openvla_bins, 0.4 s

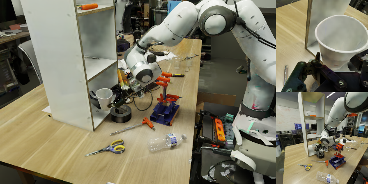R -170 56 1090, -82 53 21, -26 -67 70, 68. Camera 726, 0 -87 -50

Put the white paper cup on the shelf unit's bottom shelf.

101 151 133 107 143 134 211
